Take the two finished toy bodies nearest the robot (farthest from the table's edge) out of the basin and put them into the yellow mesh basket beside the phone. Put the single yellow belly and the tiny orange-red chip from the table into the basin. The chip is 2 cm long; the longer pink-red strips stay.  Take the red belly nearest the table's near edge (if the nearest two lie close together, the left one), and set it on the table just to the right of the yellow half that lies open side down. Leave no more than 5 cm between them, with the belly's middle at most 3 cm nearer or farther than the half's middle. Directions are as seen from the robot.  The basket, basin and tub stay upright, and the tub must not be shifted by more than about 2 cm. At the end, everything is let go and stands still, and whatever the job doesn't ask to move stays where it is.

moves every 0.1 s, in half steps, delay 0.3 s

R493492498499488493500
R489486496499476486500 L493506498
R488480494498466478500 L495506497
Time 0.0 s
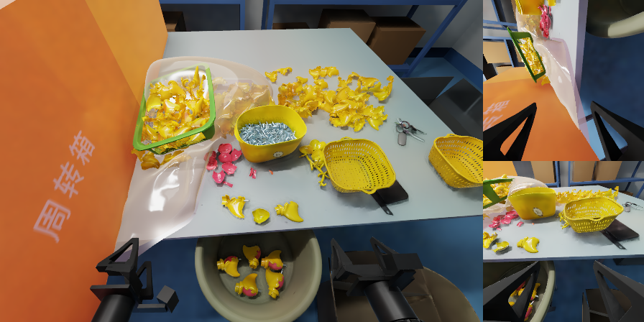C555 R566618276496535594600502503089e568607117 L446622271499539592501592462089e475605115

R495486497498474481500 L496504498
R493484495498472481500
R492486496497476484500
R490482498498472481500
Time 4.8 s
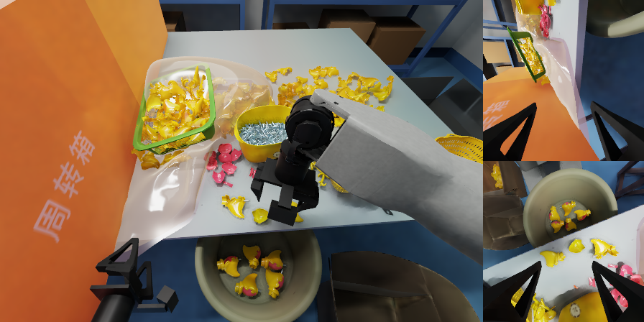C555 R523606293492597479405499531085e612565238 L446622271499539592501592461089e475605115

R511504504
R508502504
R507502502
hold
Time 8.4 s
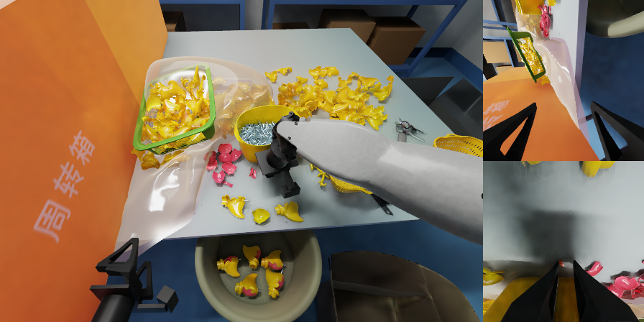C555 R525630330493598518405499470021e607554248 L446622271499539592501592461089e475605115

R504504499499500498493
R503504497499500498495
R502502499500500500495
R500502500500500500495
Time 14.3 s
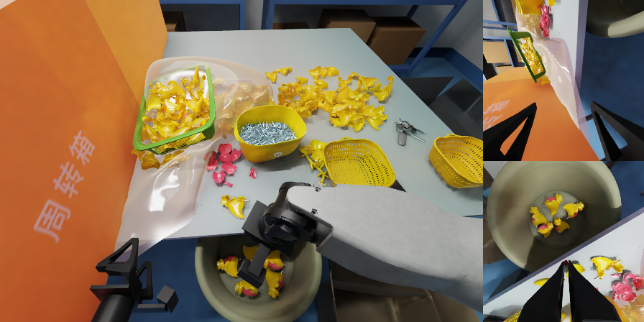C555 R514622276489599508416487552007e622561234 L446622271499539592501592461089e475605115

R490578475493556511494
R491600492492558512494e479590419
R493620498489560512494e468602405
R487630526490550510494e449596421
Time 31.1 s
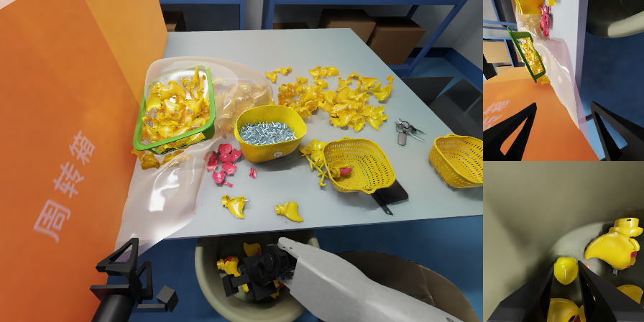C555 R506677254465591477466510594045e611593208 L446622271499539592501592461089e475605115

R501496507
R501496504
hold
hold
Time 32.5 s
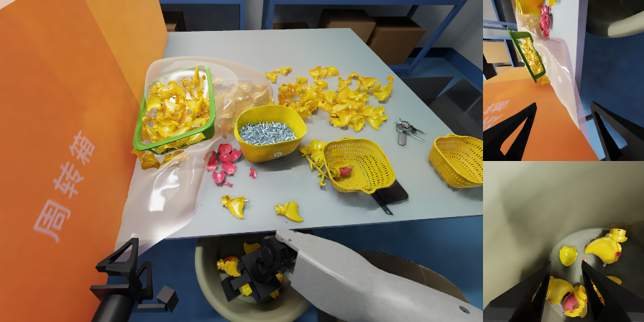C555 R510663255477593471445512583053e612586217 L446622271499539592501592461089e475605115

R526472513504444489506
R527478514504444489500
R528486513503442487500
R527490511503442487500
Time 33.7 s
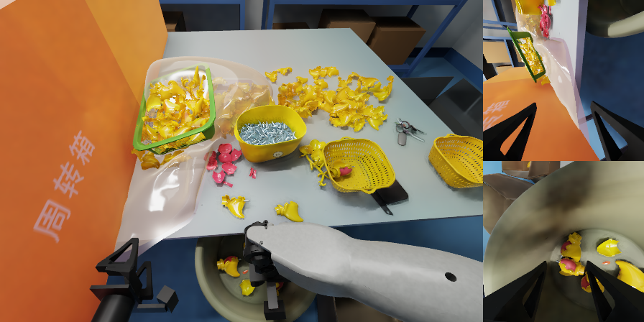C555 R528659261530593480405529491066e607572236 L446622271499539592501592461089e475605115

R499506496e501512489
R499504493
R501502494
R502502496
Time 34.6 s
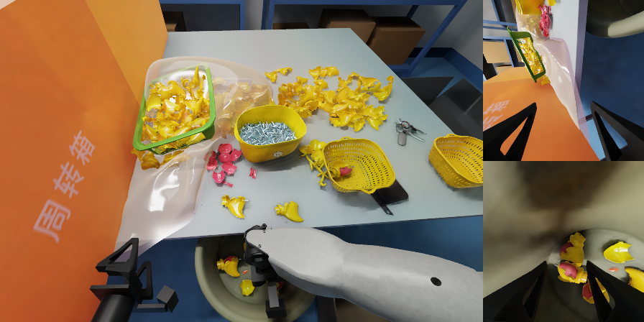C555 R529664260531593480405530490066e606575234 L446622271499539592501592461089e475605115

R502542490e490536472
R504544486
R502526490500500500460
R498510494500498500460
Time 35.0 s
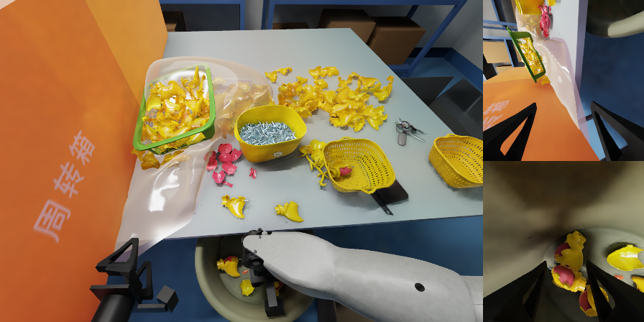C555 R529672261532593482405530487066e603578233 L446622271499539592501592461089e475605115

R499502498500500500460
R499502498500500500468
R500502497500500500472
R499502498500500500472
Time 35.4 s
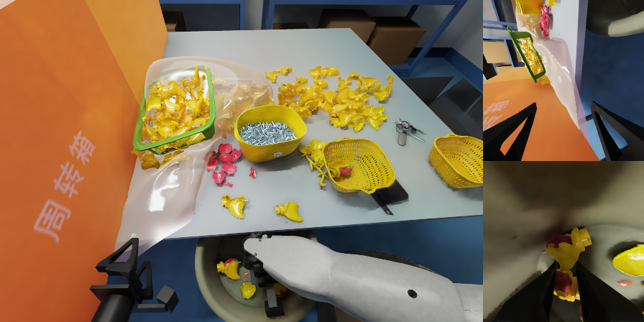C555 R529675260532593482406530487029e602581231 L446622271499539592501592461089e475605115

R499502498500500500472
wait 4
R495500494501510502506
R488498492504520505500
R485498491503530507500
R481498489505534509500
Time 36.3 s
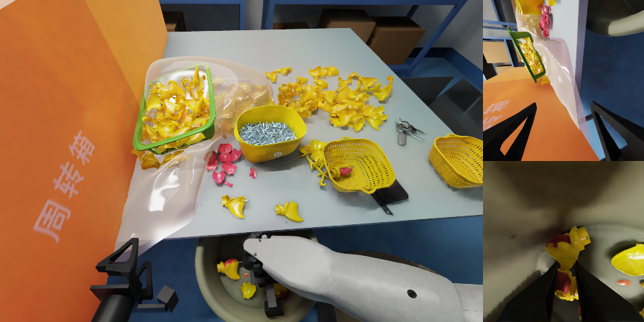C555 R529675260532593482405530488028e602581230 L446622271499539592501592461089e475605115

R488496494505530506500
R490496500504524505500
R496498501501514504512
R498498501500506503512
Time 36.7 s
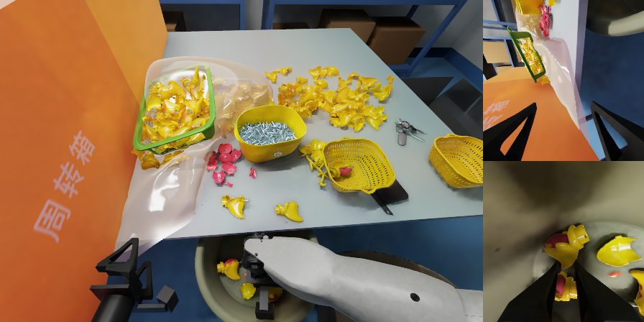C555 R525675259524595480404526509024e603582228 L446622271499539592501592461089e475605115

R504498502500502500507
R504498502
R504498502
R503498503
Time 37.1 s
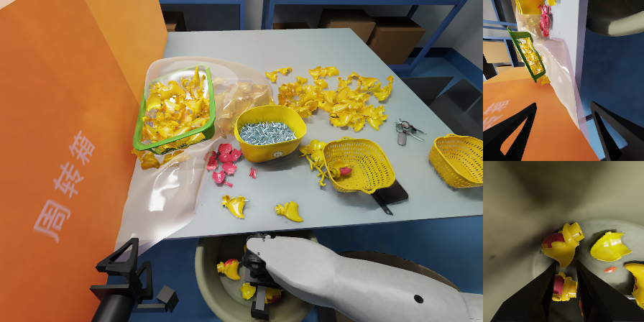C555 R524675258521596479404524514035e604583227 L446622271499539592501592461089e475605115

R501474502498506501500
R496450498498510504500
R499444496498518507507
R504452492498524507507
R512470490496538508516
R514482489496550511513e548488477
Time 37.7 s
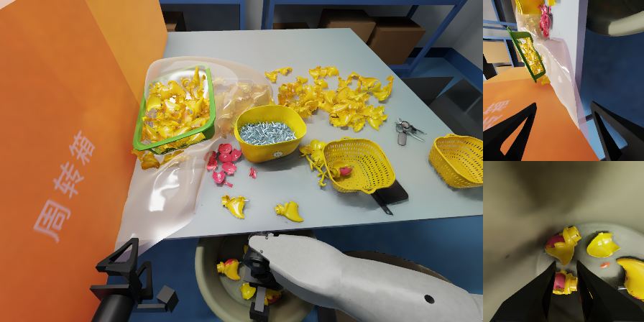C555 R523670257517596476404522520036e606582227 L446622271499539592501592461089e475605115

R516496482494552512518e549492468
R519498482495550509512
R515518483497538505508
R510532484498526504500
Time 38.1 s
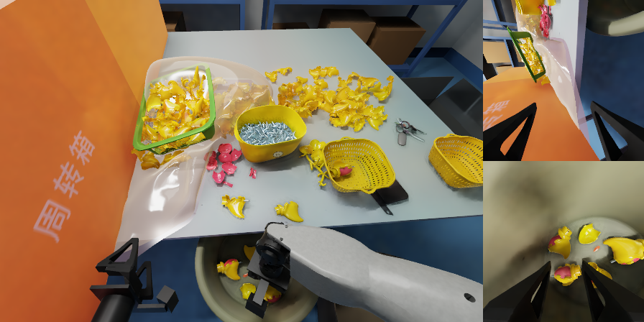C555 R523662257501596472413515547054e614580223 L446622271499539592501592461089e475605115

R505522491498512501500
R501510492
hold
hold
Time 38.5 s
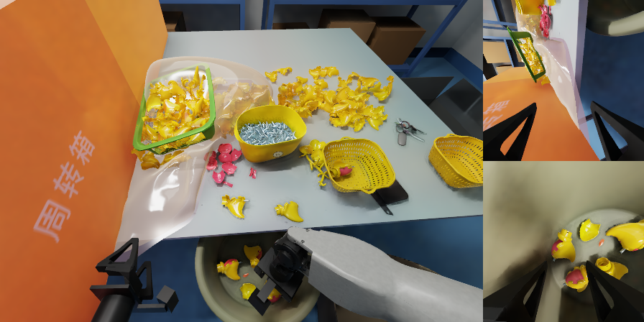C555 R525665254489595472426512567064e620581217 L446622271499539592501592461089e475605115

hold
hold
R500518497499502498500
R499536493499504496500
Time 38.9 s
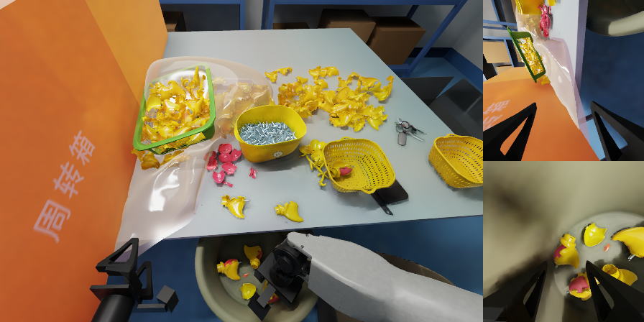C555 R525666253490595470426513566064e619582216 L446622271499539592501592461089e475605115

R498544491
R494542489
R495542484
R496540488
R497524493
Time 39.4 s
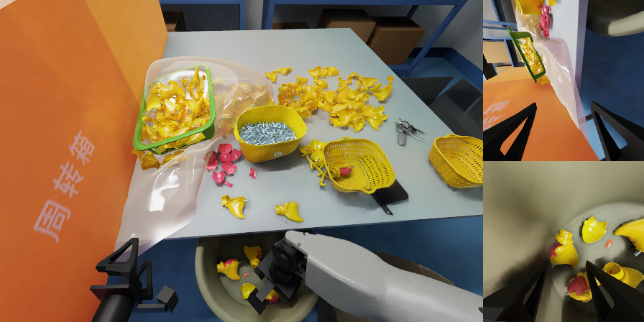C555 R526671254491595471429514569064e618583216 L446622271499539592501592461089e475605115

R496510495
R497502497
R497502497
R497502497
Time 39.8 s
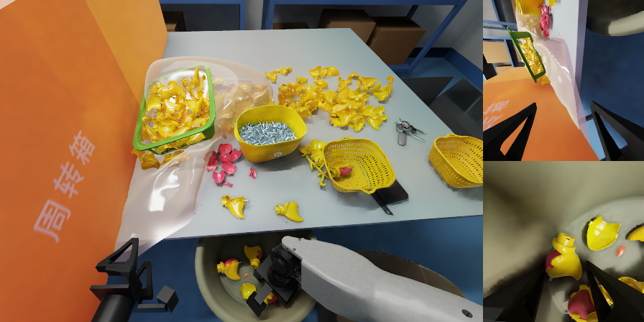C555 R525677253491595471429515569064e616585215 L446622271499539592501592461089e475605115

R497502497
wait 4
R499500498500500500460
R500500500500500500460
R500500500500500500460
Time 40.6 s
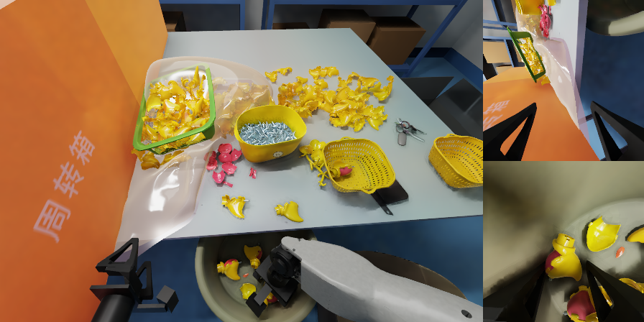C555 R525677253491595471429514569064e616586215 L446622271499539592501592461089e475605115

R500500500500500500460
R500500500500500500460
hold
hold
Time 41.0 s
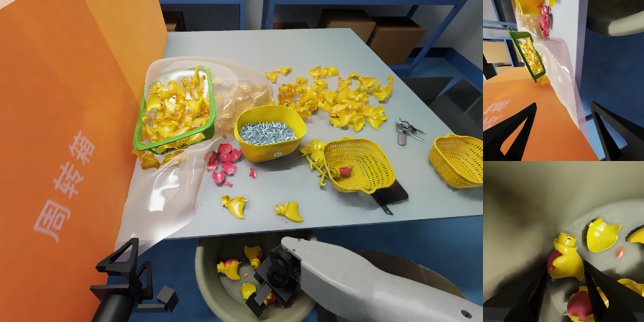C555 R525677253491595471429514568057e616586215 L446622271499539592501592461089e475605115

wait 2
R496474508
R491448518
R492412525503500500490
R493386526506500501490
R500366536510502502490
R504362530511502501490
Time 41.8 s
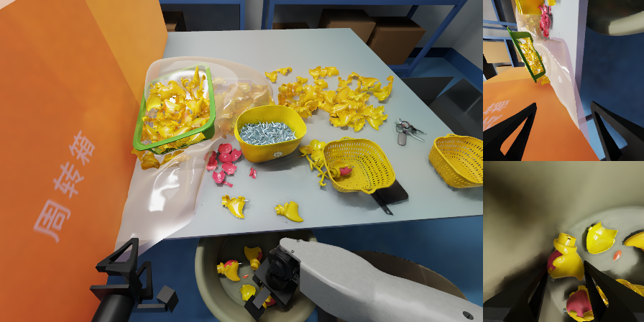C555 R523671250492595469427516567057e617584216 L446622271499539592501592461089e475605115

R510364525511502501490
R513364528511502501490
R533374548511502501490
R551382564511502501490
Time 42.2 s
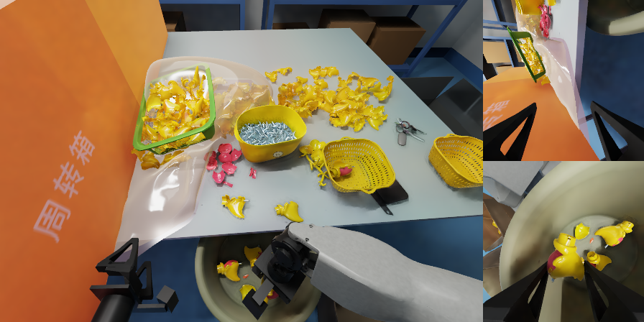C555 R522645255491596475427511568057e623576220 L446622271499539592501592461089e475605115

R572404580511502501490
R587424589511502501490
R594436591510504500490e551428503
R598440590509504498490e548426502
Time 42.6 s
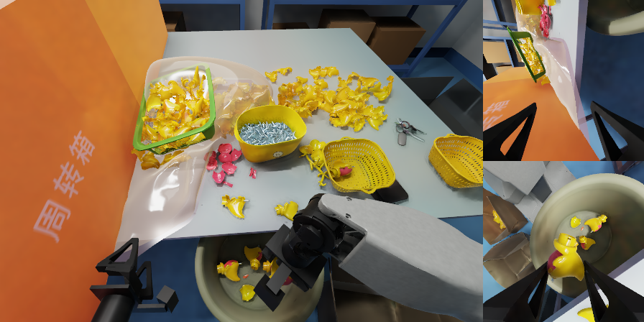C555 R530622265489598482427504568057e630565223 L446622271499539592501592461089e475605115

R599430600513504500490
R597430602513504500490
R596438597511504501490
R597448594508502501490
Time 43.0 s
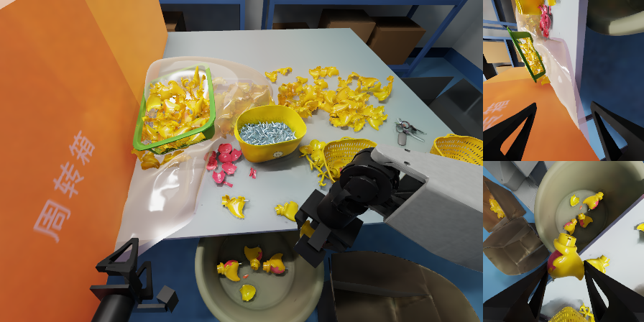C555 R544613279489598486427502568057e637555223 L446622271499539592501592461089e475605115

R598460596508502501490
R601472596508504501490e514464504
R598484596511504501490e508470507
R596490597511504501490
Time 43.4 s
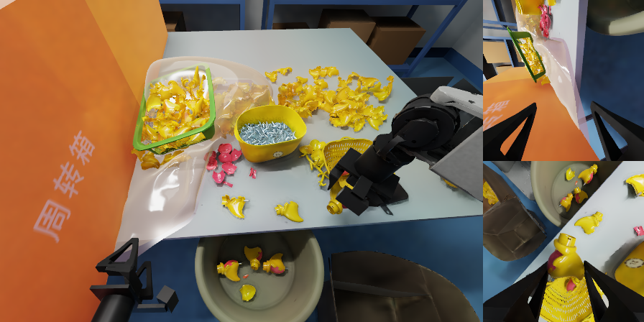C555 R565603301487599493427495568057e642547223 L446622271499539592501592461089e475605115

R572522570507504499490
R549546545
R518564519
R501576504
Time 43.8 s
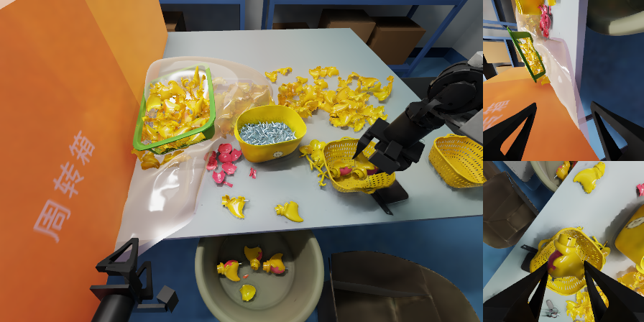C555 R584601320486599502430489570057e643544224 L446622271499539592501592461089e475605115

R499572498
R500562500
R501532502500500500514
R501508502501500502513
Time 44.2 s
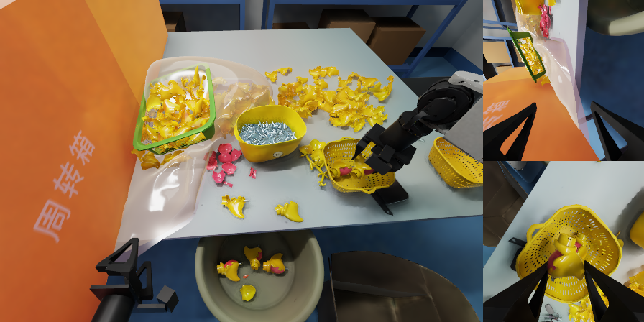C555 R585612322486599502429489570057e641546225 L446622271499539592501592461089e475605115

R503496503501500502512
R503494503
R503494503
R503494503
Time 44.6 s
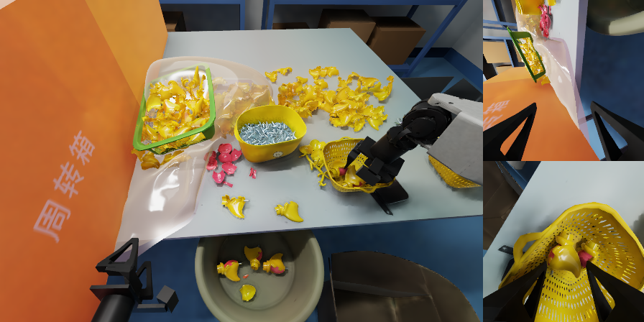C555 R585621321486599500429490570068e640550225 L446622271499539592501592461089e475605115

R503496503
R501496502
hold
hold
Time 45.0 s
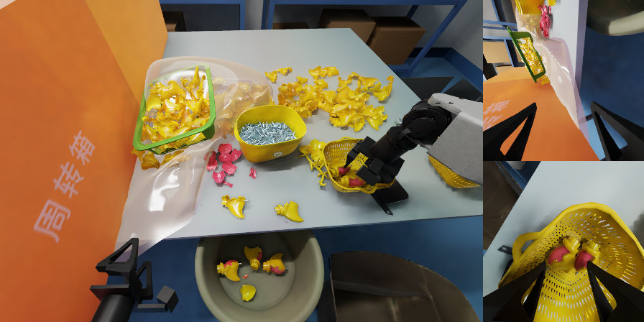C555 R585621321486599500429490569068e640550225 L446622271499539592501592461089e475605115

hold
R500472500
R500442500
R473412504502494499500
R448398509506488498500
R401438508506476498500
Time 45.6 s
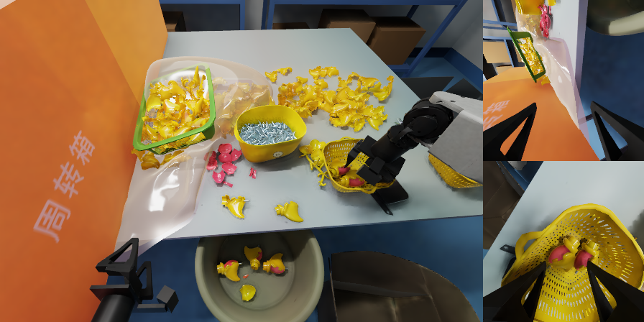C555 R585617320486599499428491569068e640548226 L446622271499539592501592461089e475605115

R362484504505468496500
R342512499503464495495
R341526487502462496495
R350522492503462495494
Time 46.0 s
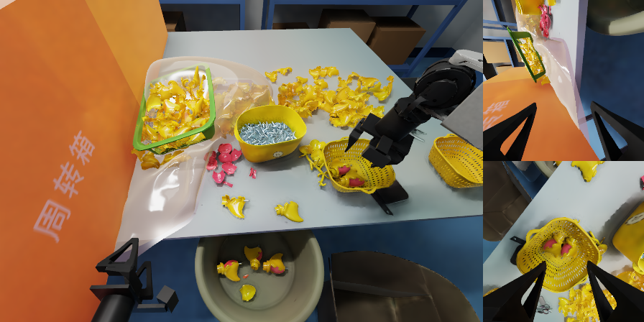C555 R571600324488599503420489560068e636545231 L446622271499539592501592461089e475605115

R355514499505464493500
R355514499503466495500
R349510501505466496500
R351512500505464496495
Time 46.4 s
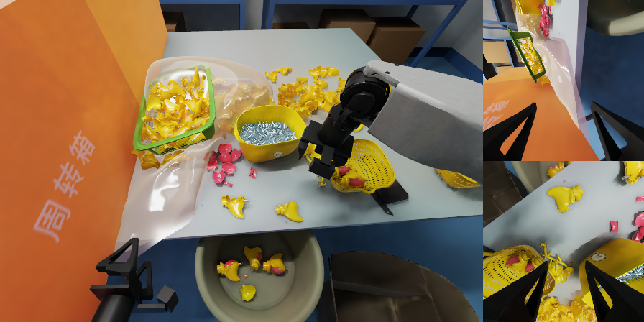C555 R543607321493600502407492537061e620549242 L446622271499539592501592461089e475605115

R352514498503464495495
R352514498505466493495
R349512498506466495500
R359526498505466496500
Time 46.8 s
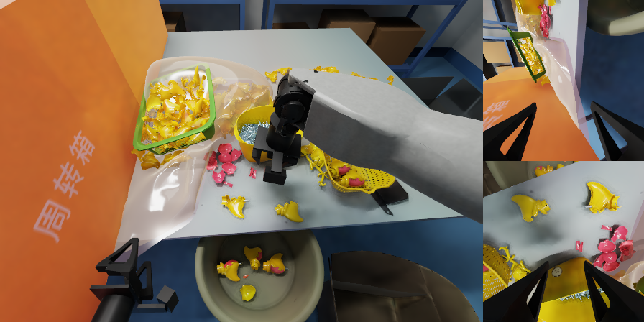C555 R519609321495600503401495516057e604551250 L446622271499539592501592461089e475605115

R372542498505470496500e388500523
R422556496502484496500e426506511
R469558497499494498500
R497534503
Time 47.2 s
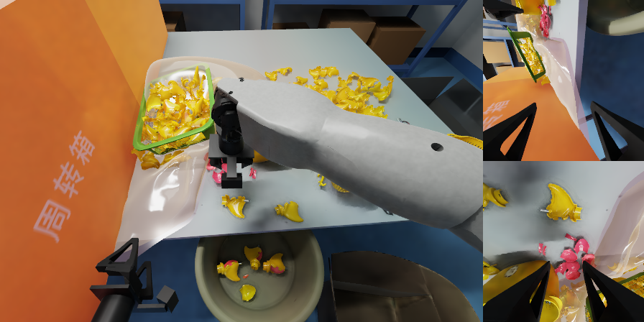C555 R490615322498600507400498492054e583553256 L446622271499539592501592461089e475605115

R515518506
R506506501
hold
hold
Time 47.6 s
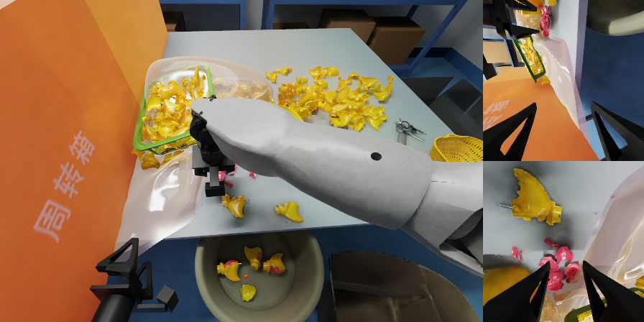C555 R486622322498600507401499489054e575554257 L446622271499539592501592461089e475605115

hold
R500520500503494500493
R500538500504488499493
R497548497501492502500
R502556496
R499534496499500498460
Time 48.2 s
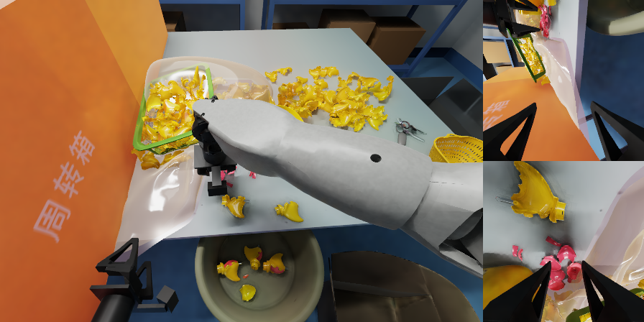C555 R486623323498600509401499486049e575554257 L446622271499539592501592461089e475605115

R496512495499500498460e495496504
R495502497500500500465e498490504
R495502497498500501465
R497500500501500502465
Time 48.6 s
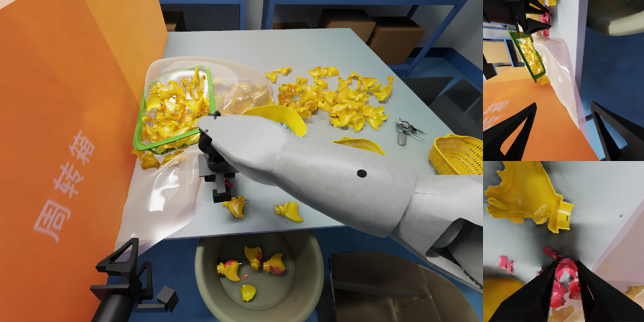C555 R487631323499600509401500484036e574557256 L446622271499539592501592461089e475605115

hold
hold
hold
hold
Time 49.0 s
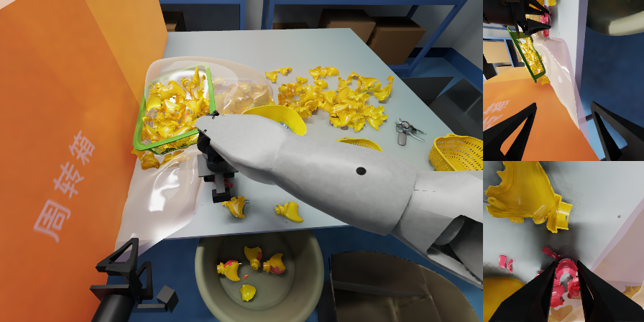C555 R486631323498600509401499484036e574556256 L446622271499539592501592461089e475605115

R502474493
R503446487
R538436477500504500490
R576438477503508500490
R618460477503510500490
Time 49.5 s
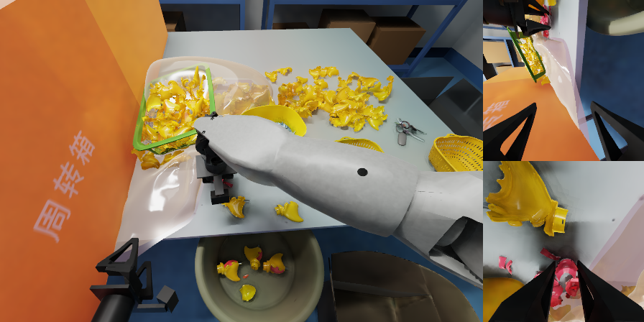C555 R485629318498600507402499483036e578555256 L446622271499539592501592461089e475605115

R644490471502512499490
R650500464502514499490
R656504454499514498490e640492441
R661504448499514498490e641490430
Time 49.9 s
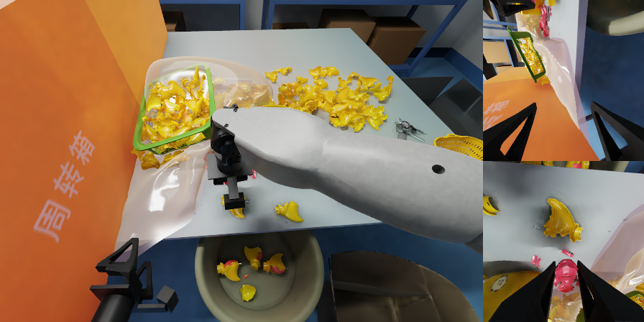C555 R501618315497599510401498488036e594552253 L446622271499539592501592461089e475605115

R662502449502516499490e638488422
R625500464502512499490e605490439
R625502461500512500490e600488433
R584500476500508500490
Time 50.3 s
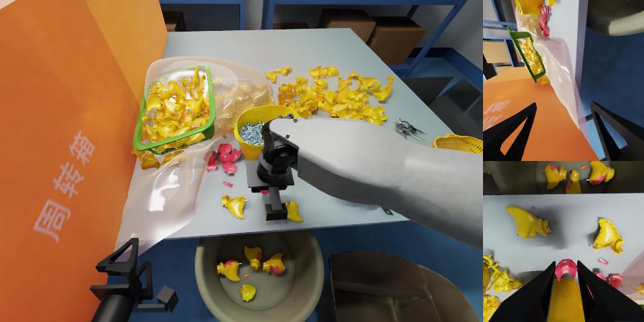C555 R524620307499600509400499495036e615550245 L446622271499539592501592461089e475605115

R588498478502508499490
R554496485
R555506479500506500490
R567516482500508500490
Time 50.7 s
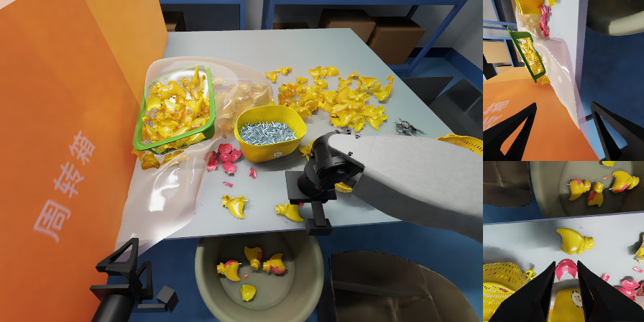C555 R543620301500600510400500501036e630548234 L446622271499539592501592461089e475605115

R553534486
R537544491
R513548497
R499548496e489530493
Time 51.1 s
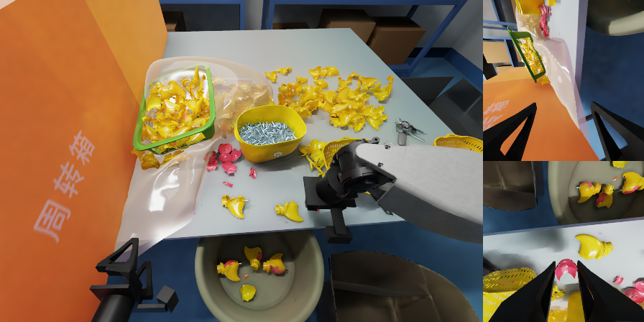C555 R551622298499599510400499504036e636548229 L446622271499539592501592461089e475605115

R497530497499500498514e492524496
R497518493497500500512
R497504497498500501510
hold
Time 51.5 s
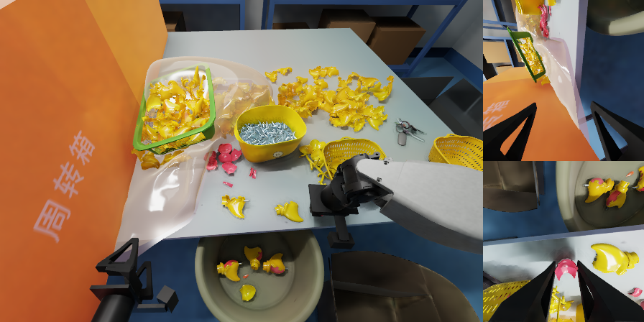C555 R555631297500599511400500505036e638551226 L446622271499539592501592461089e475605115

hold
hold
hold
hold
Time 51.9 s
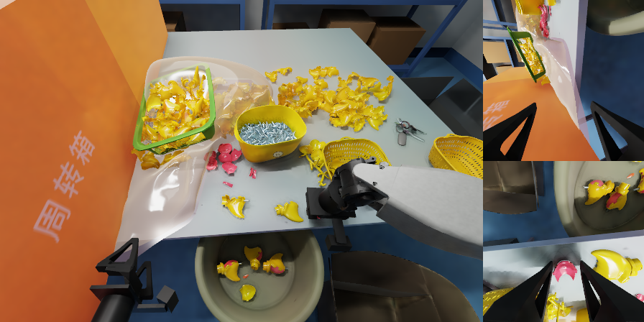C555 R555631297500599510400499505046e637552226 L446622271499539592501592461089e475605115

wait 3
R500478500
R500454500
R496436498497502500508
R490424498493504501508
R477416488481512502522
R466414476468518505518
R467428481473516504519
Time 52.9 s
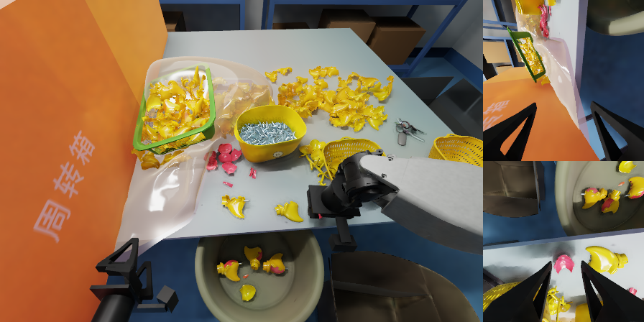C555 R554623295500600505400499507052e638549227 L446622271499539592501592461089e475605115

R467444488481512502511
R486472496492506499506
R496490501
hold
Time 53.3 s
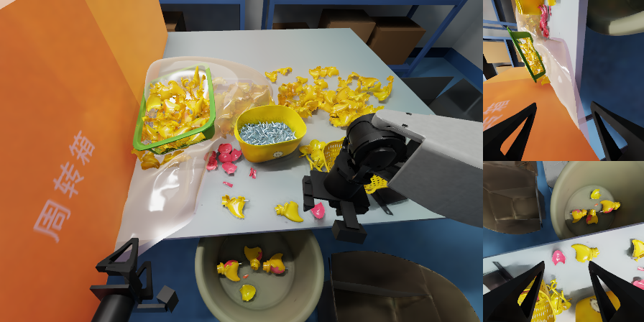C555 R548607290497599486401499517078e636544231 L446622271499539592501592461089e475605115

hold
hold
hold
hold
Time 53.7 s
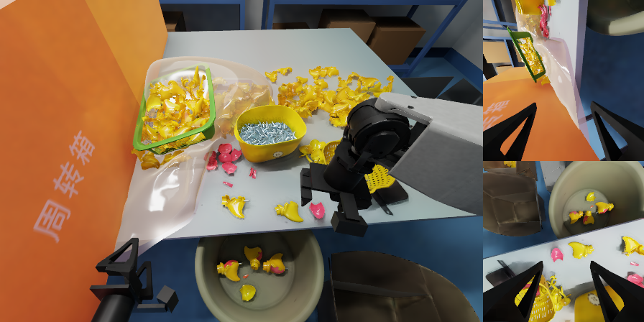C555 R547605290496599485402498518079e635543233 L446622271499539592501592461089e475605115

hold
hold
hold
hold
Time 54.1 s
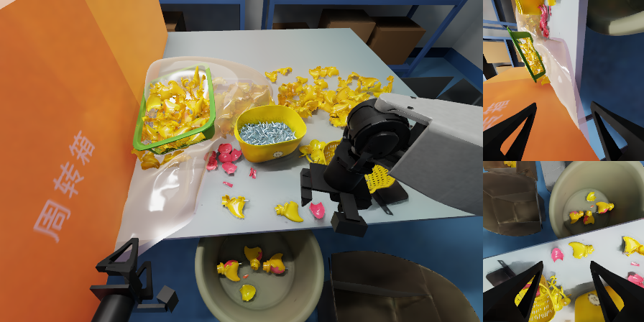C555 R547605290496599485402499518079e635543233 L446622271499539592501592461089e475605115

hold
hold
hold
hold
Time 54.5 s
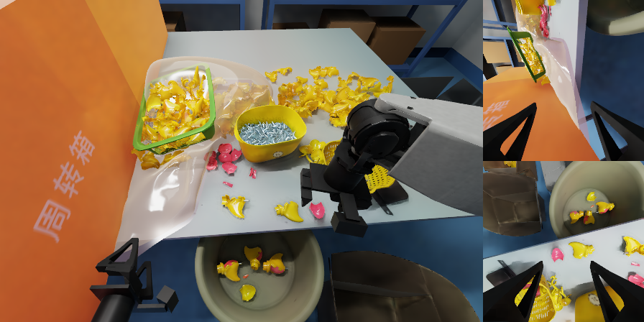C555 R547605290496599485402499518079e635543233 L446622271499539592501592461089e475605115

done
